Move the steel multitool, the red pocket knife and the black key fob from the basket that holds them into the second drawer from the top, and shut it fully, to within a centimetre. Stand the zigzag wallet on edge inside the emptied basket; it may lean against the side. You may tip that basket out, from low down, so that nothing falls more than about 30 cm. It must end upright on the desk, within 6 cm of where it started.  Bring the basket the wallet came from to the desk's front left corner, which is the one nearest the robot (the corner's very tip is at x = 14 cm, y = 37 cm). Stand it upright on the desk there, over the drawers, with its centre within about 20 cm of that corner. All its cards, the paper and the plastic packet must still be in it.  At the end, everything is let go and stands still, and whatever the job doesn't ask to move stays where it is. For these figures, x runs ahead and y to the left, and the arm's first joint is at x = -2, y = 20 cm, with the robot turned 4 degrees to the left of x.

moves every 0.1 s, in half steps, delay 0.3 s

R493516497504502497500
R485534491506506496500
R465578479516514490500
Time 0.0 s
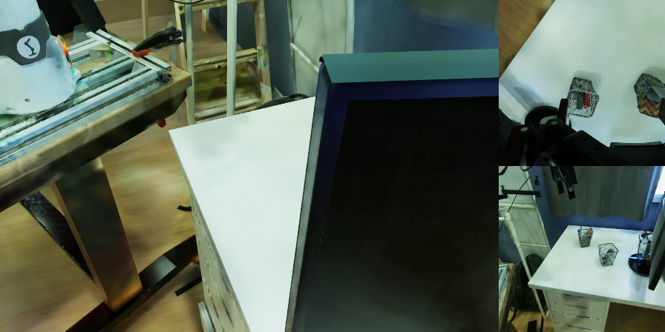C544 R505529374517598493546499589087e385442425

R450614470524520482500
R435644461528524478500
R425660456529526476500
R425664458529526476500
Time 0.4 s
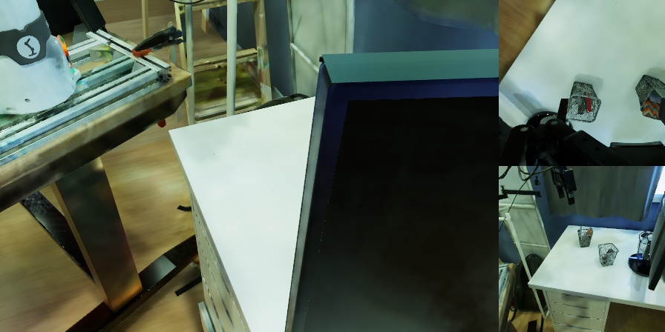C544 R502535373518598496550494587087e385441424

R429664462529526476500
R435658465528524478500
R438652462527524480500
R441648457525522481500
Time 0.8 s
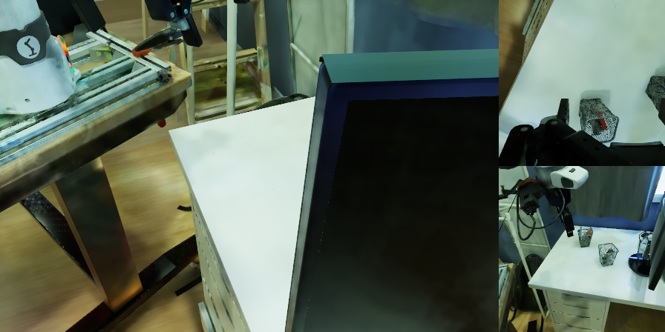C544 R491558366530595508560475576087e386441418

R443646451523522484500
R442650444520522485500
R444652436519522487500
R449658430519520487500
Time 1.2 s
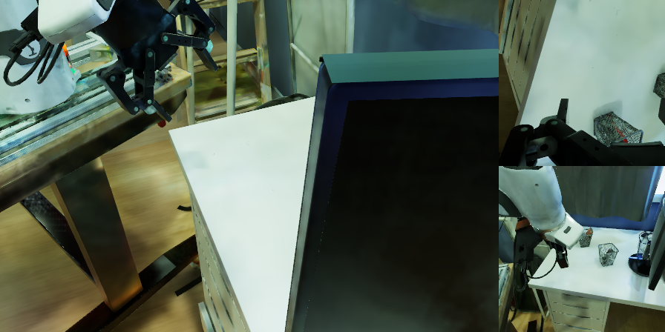C544 R482577364542589519564456563087e393439406

R448668427519520487500
R451680431521518483500
R453692440522516482500
R465704457523512475500
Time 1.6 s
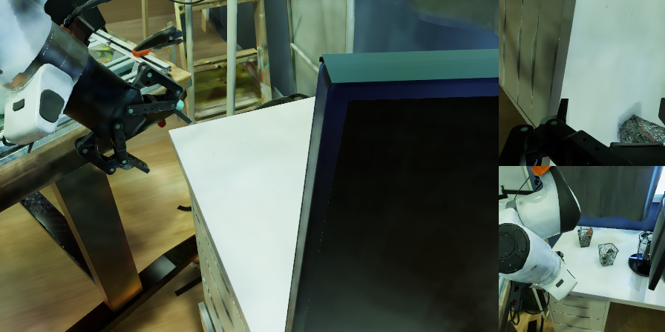C544 R473596361554580525566441546087e416441394

R477712474524508472500
R499716493525506465500
R514716504523504460500
R532716513521502455500
